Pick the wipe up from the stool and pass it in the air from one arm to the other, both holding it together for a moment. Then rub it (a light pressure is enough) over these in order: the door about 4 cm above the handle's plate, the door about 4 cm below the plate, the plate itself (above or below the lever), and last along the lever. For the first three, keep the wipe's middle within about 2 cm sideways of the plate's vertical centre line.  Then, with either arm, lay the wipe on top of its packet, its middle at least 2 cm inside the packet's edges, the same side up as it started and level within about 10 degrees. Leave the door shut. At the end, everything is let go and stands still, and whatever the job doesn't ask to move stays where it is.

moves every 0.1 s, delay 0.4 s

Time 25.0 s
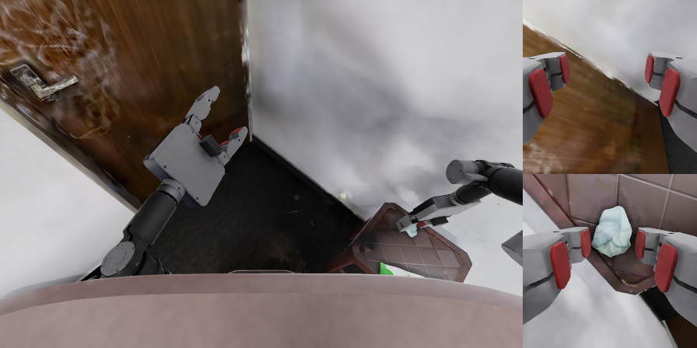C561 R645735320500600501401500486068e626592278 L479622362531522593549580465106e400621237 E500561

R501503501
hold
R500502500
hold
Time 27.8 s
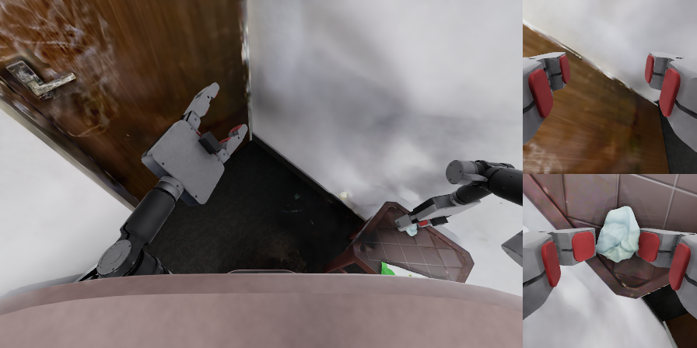C561 R645735320500600502401500486037e626592278 L479620362531522593549580465106e400621237 E500561

hold
hold
hold
hold
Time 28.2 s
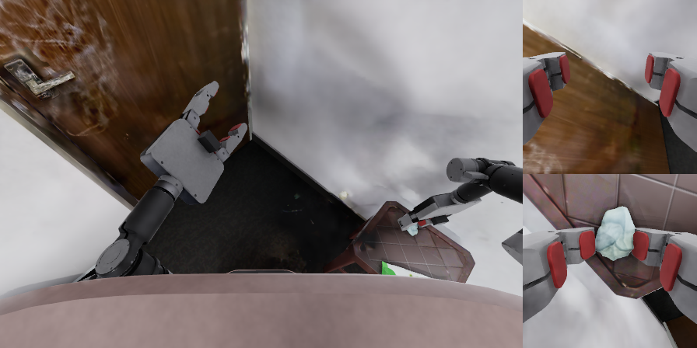C561 R645734321500600501401500486041e626591278 L478619362530522593549580465106e400620238 E500561

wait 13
R500494500
R500488500
R500471500
R500460501497500502500
R502473503501500500500 L499502500
R500491501503500498500e535508465 L500505499
R498497496e535515466 L500507499e497504499
R501499493e520509481 L501510500
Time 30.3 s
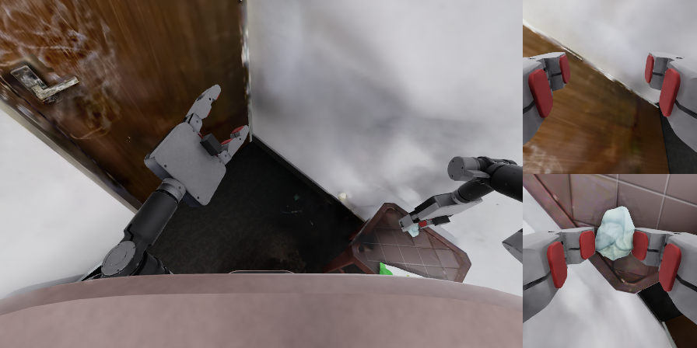C561 R645732320499600499401499486041e627592278 L479622362531521593550580465106e399621237 E500561

R502500496 L501507500
R501501499 L500504499
hold
hold
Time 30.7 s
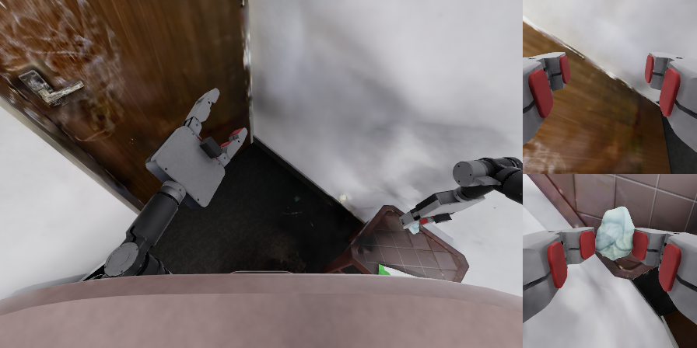C561 R645730321500600501401500487041e634593271 L479625362530521593550580465106e398621237 E500561

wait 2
R487499510501498502500e495500505
R452493535505494506500e486500511
R404481568511488511500e476501517
R361461592517482515500e465499523
R409471559511489510500e477499515
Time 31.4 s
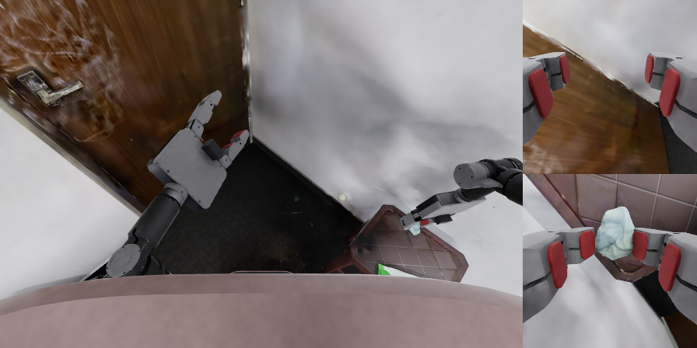C561 R644730321500600501401500486041e634593271 L479626362531521593549580465106e398621237 E500561

R395455560513487511500e471495518
R339417582521479516500e455489525
R384436556515485512500e468491518
R387424542515485511500e467487517
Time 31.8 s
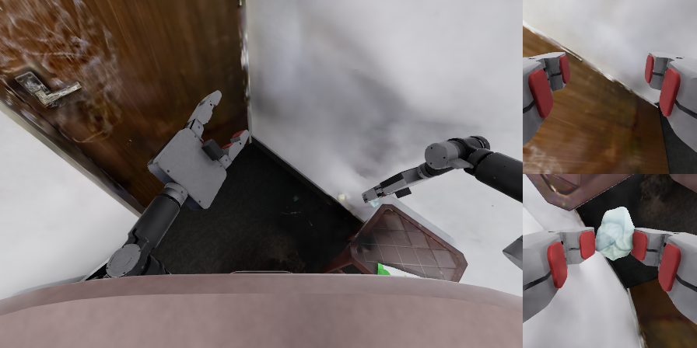C561 R605720348483597516406488468041e624592278 L479626362531521593549580465106e398621237 E500561

R420445528511489507500e476490511
R391414529516485511500e468484513
R365382523520481513500e458478514
R405414513514487509500e470484509
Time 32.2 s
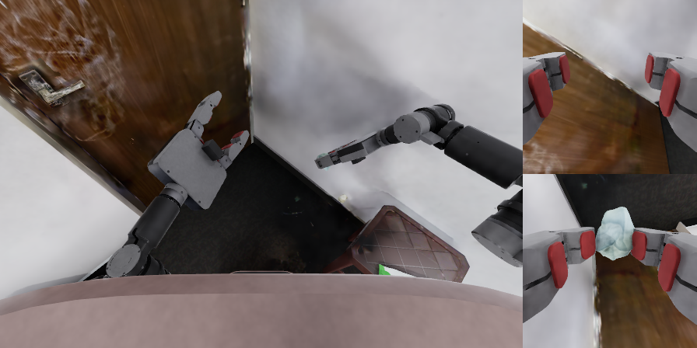C561 R555693374461587531419484444041e611589285 L479626362531522593549580465106e398621236 E500561

R428429501512490507500e477486506
R422419496513488508500e475483505
R438433494510490506500e479485504
R478475497504497502500e492494501
